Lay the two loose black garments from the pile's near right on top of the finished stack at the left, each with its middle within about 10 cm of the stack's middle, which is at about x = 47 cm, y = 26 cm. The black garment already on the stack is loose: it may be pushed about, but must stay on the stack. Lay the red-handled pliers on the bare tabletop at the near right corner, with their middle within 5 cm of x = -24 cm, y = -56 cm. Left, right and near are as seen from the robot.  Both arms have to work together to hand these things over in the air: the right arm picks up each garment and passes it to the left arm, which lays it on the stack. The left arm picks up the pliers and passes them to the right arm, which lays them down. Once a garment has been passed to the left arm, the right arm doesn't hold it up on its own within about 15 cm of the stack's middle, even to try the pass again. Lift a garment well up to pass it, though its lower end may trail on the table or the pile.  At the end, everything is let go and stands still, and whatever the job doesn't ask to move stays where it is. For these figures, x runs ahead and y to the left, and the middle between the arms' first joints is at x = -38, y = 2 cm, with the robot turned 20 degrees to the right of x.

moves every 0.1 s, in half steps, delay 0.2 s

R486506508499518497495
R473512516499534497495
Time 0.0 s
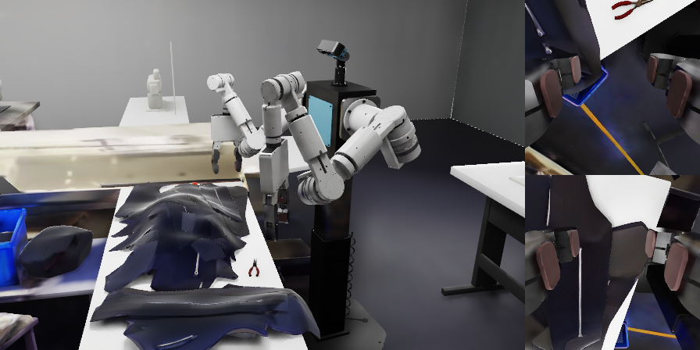C520 R457695797497600498595503532101e492649765 L515669584506600504538494592102e550627568

R458518527498556495493
R445526535496574492489e461496537
R439528537496578492492e457498548
R439526544496578492489
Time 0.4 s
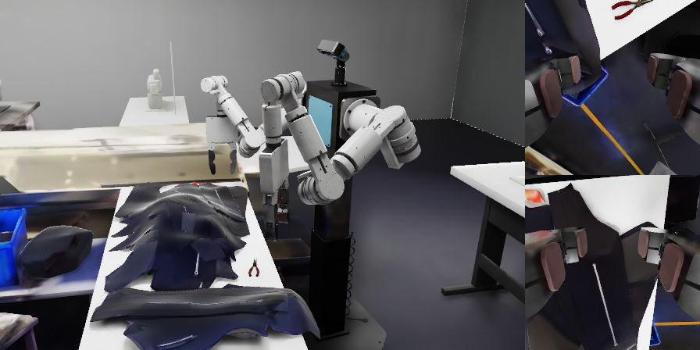C520 R448699802500600497600500491086e488647767 L515669584506600504538494592102e550627568

R441528540495578492491
R439528537496578492492
R443526534496574492492e460490551
R445524533496570492492e460496558
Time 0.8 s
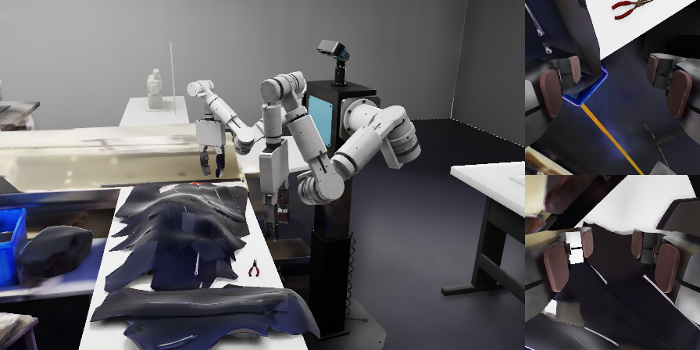C520 R437705809503600494580494441064e480644774 L515669584506600504538494592102e550627568

R461516530498550495500
R477508517497530497500
R488502509498514499500
Re498506510
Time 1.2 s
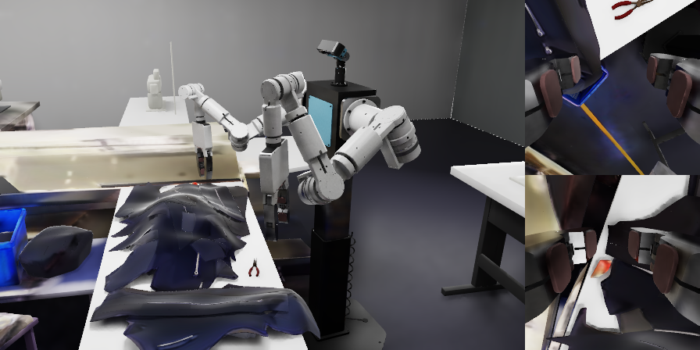C520 R427710816505600492546490412055e474642782 L515669584506600504538494592102e550627568

Re498506510
R499496502
hold
hold
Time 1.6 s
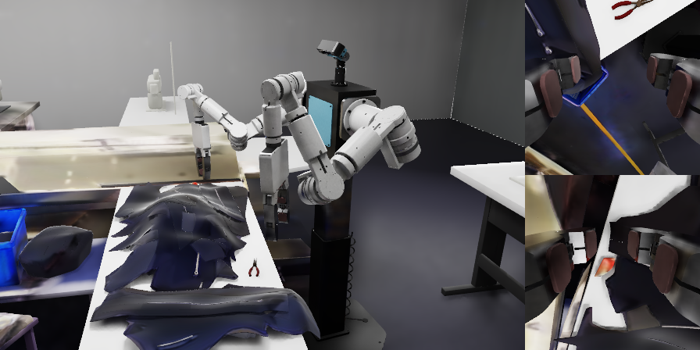C520 R425710816504599491544490411054e473642783 L515669584506600504538494592102e550627568

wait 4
R499520497500498500494
R498538495500496500494
R500540494
R501538492500496500500e516534510
R501526496500498500490e510530514
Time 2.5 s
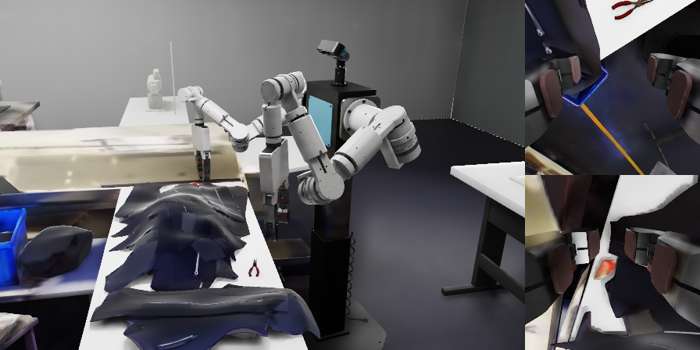C520 R425715816504599491544490411046e475645783 L515669584506600504538494592102e550627568

R502512505502500501489
R501506503500500500496
R500506506500502500493e500512513
R500504500500500500496
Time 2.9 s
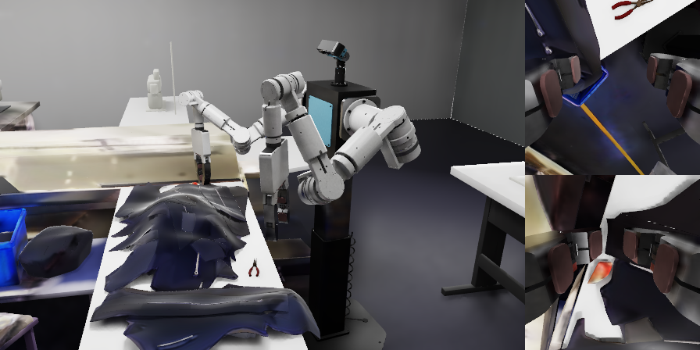C520 R425719814504599490546490412029e477649784 L515669584506600504538494592102e550627568

R499506504500500500494
R502506501500500500496
R500506500500500500495
R500506500500500500506e501514513
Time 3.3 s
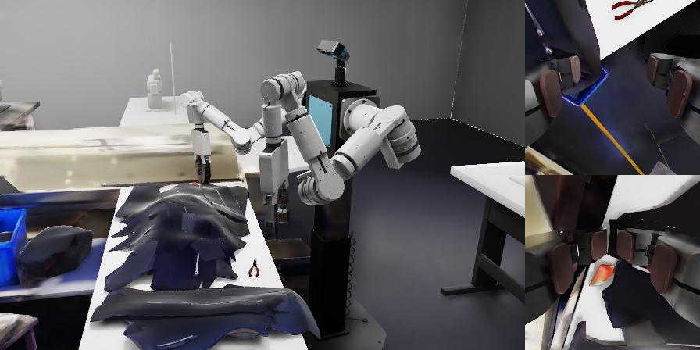C520 R425720815504599490546490412016e477650786 L515669584506600504538494592102e550627568

R500504500e503514516
hold
hold
hold
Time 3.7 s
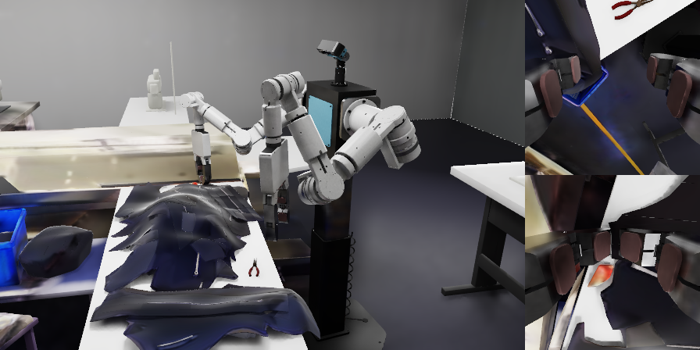C520 R425721814504599490546490412014e477652787 L515669584506600504538494592102e550627568

hold
hold
hold
hold
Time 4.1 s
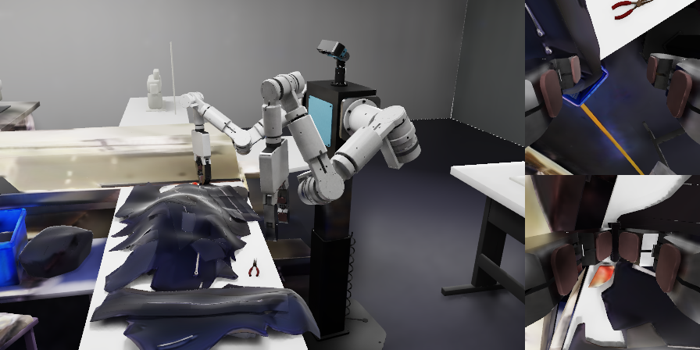C520 R425721815504599490546490412013e478652787 L515669584506600504538494592102e550627568

R500480489508500503500 L495496502501502503500
R497462480515500506500 L488492504503502503500
R492446463522498510500 L476486508506504507500e521470467
R491434454525496513500 L464478512511508510500e526462458
R486426435525490518500 L455468511512510513500
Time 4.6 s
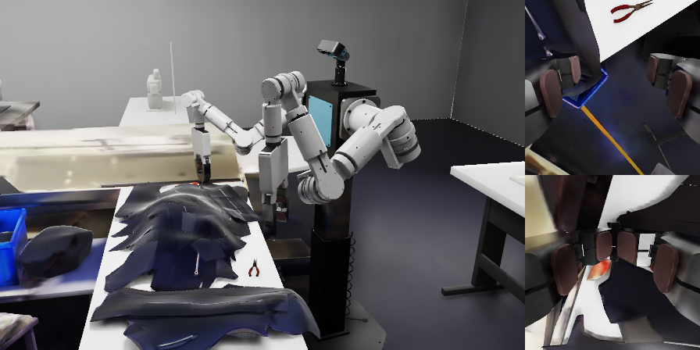C520 R425716812501600498546498411014e480652782 L512667585504600506540493592102e551626567

R482424427526488522500e542506449 L448464515513510516500
R480418414529484526500e547512453 L444462520515510516500
R474412409533482527500 L444462520517512517500e503478491
R476414402531480526500 L443464522517512517500e502482494
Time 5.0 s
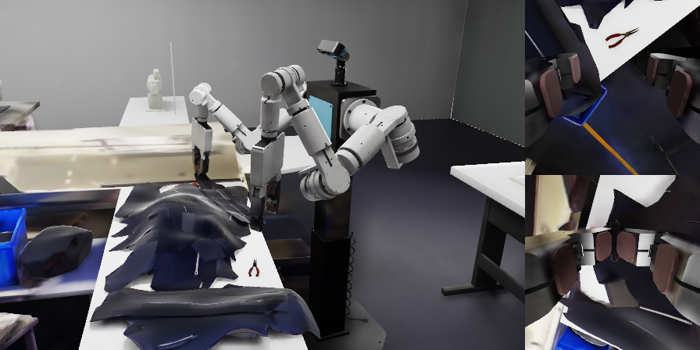C520 R421699799485597518549523416014e489651769 L502661588495599516548489587102e553619563

R479414401530478528500 L443464522515510516500
R478414398528478527500e529500474 L444464526513510516500
R479416401528480527500e513498483 L447464529513508516500
R478414403529476532500 L447468534514508514500
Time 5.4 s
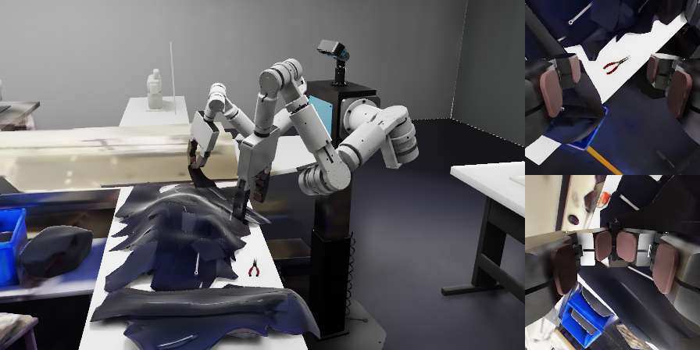C520 R416681778463586535553551432014e500651758 L490653593484594529557485581102e553616562

R487420397525470531500 L448470536512508513500
R491426392523464530500 L451470542510506512492
R491428390521460531500 L452472544510504512492
R496432388518458532500 L453474547510504512500
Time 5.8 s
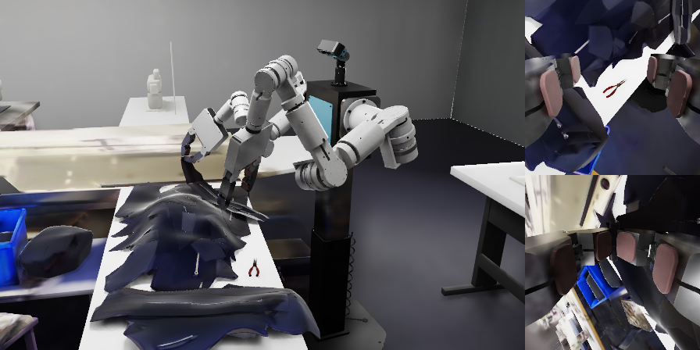C520 R412661754434564539549576458014e503654756 L477645602475588540564484575090e550614565

R498434389518456532500 L455474547510504512500e478506526
R500438389519454530500 L456474550511504510493e477506528
R501440387517454530500 L455474552509506510500
R502442390514456531500 L456474550509504512500
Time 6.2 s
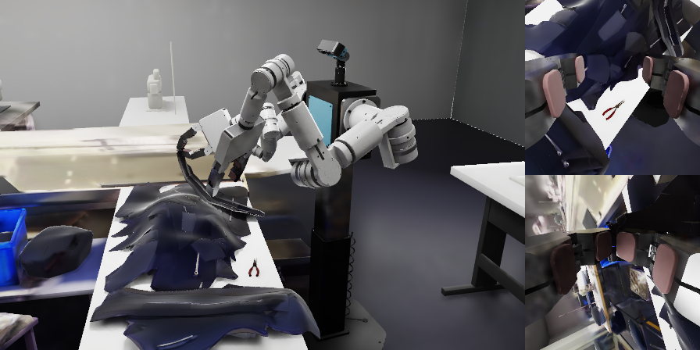C520 R411648732413544523540590481014e505659760 L468640611469583547567484572089e547615569

R505442389514456531500e478532549 L455474552511504510500
R513450390513456528500e479532552 L454476549509504510494
R522452389509456529500 L456476550509504510494
R531460388503458527500 L456474550511504510500
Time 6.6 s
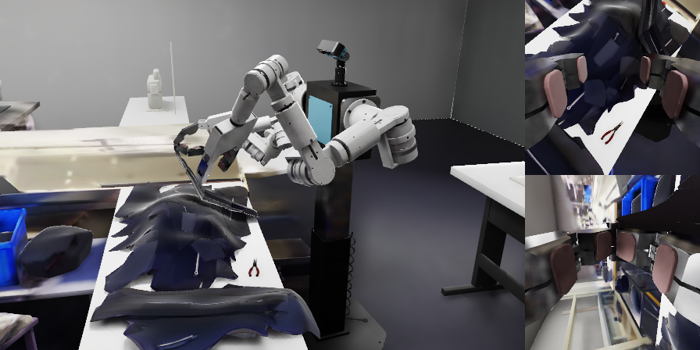C520 R412634707402521494521598502014e504667769 L458634622464576554571485569082e543616573

R536468392500460523500e504540559 L457476548509504510500
R539470389498458523500e511542562 L463480544507504509495
R540476391499458521500 L466480541507502509494
R533478404499464521500 L471484532506502507500
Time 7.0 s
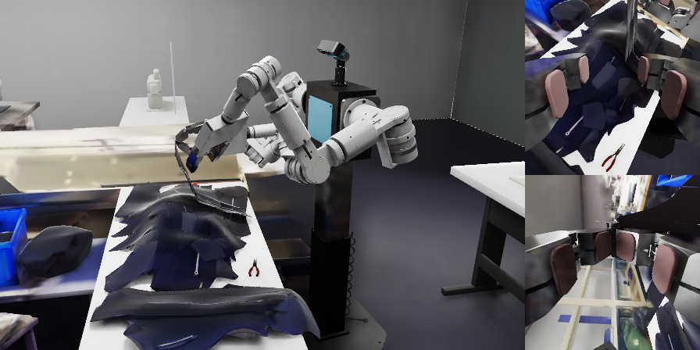C520 R419625681407501462499600507014e501674781 L448628632460569560574486566077e540616578

R531476409499466521500e500520547 L478490524504502506500
R520486439500478513500e526526527 L486492516
R506500472499490504500 L492496510502502501500
R504498482499494502500 L498498506
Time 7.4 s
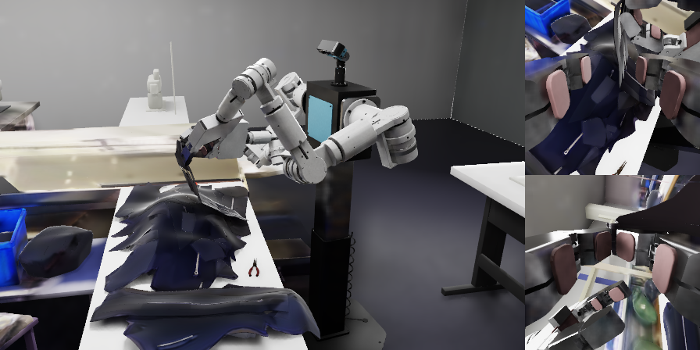C520 R427619659422488438482598503014e499678792 L442626639458565563575486564074e538617580

Re512506502
Re515508501
hold
hold
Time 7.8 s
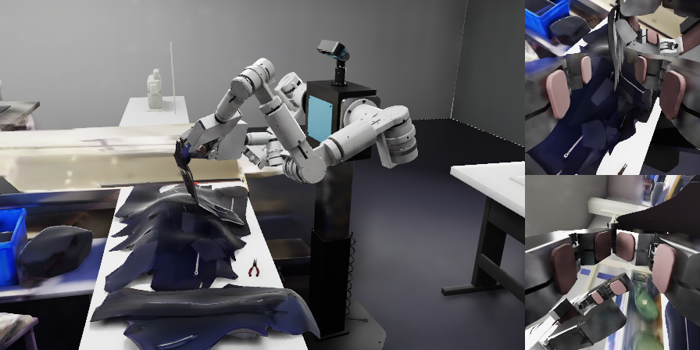C520 R428619656425486436481598502014e501679793 L442625639458565564576486564074e538617581

hold
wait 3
L491512512500500500496
L483524524
L469548548
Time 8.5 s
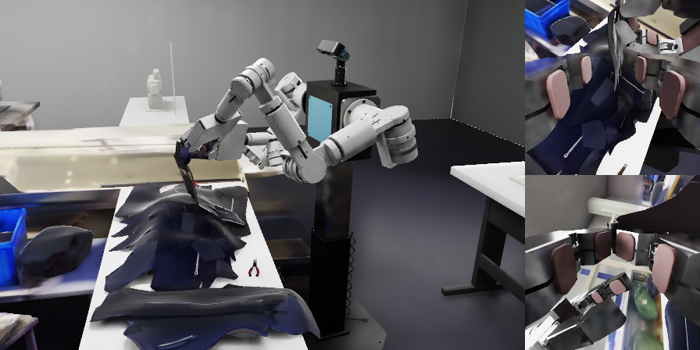C520 R428619656425486436481598502014e502680793 L441625640458564564576486564070e538618582

L458568568
L461566565500500500487
L467554556500500500487
L480538537500500500490
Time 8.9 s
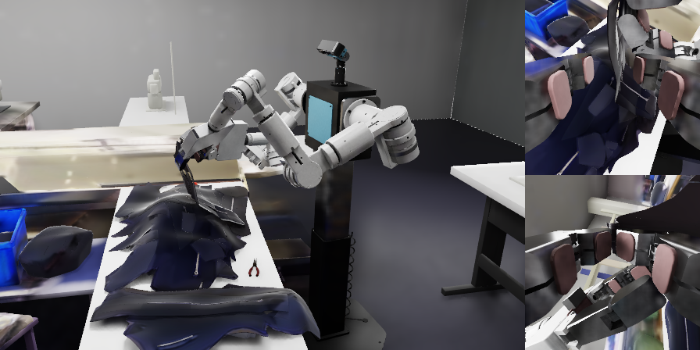C520 R428619656425486436481598502014e502680793 L434636650457564564575486564060e536624587

L488524526500500500493
L494514515500502500487
L498506506501500498486
L497504503500500500486
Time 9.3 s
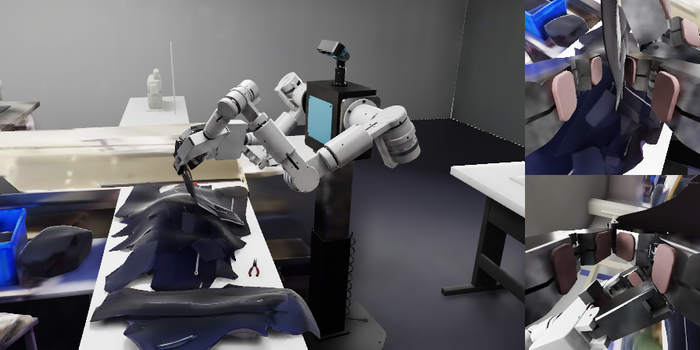C520 R427618657424486436480598502014e502680793 L429643657457564564576487564037e535629592

L496504505500500500487
L499504504500500500505
L499502504
hold
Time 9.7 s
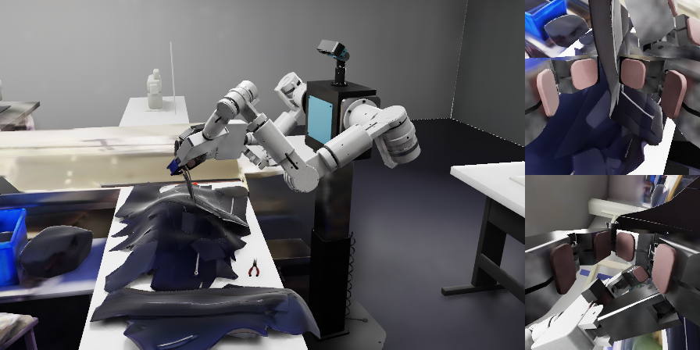C520 R427618657424486436480598502013e502680793 L428644658457564563576487564014e535629593

hold
hold
hold
hold
